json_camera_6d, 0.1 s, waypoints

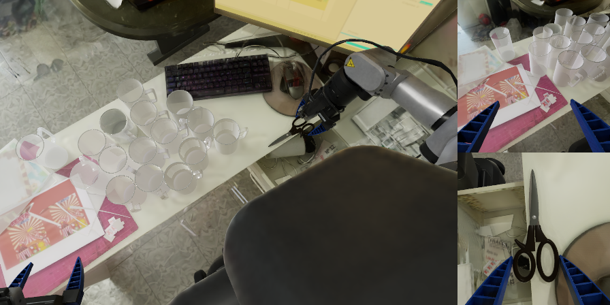R 253 -95 925, -34 44 83, -51 -83 23, 68. L -388 254 624, -8 -64 76, 99 -11 2, 102. Camera 889, 0 -25 -97
{"right": {"position": [0.253, -0.095, 0.925], "rotation": [-0.790, 0.348, -0.506, -0.512, -0.828, 0.230], "gripper": 0.068}, "left": {"position": [-0.388, 0.254, 0.624], "rotation": [-0.075, -0.760, -0.645, 0.994, -0.112, 0.015], "gripper": 0.102}}

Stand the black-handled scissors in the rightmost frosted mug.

{"right": {"position": [0.252, -0.100, 0.910], "rotation": [-0.785, 0.339, -0.519, -0.506, -0.834, 0.220], "gripper": 0.057}, "left": {"position": [-0.388, 0.254, 0.624], "rotation": [-0.075, -0.760, -0.645, 0.994, -0.112, 0.015], "gripper": 0.102}}
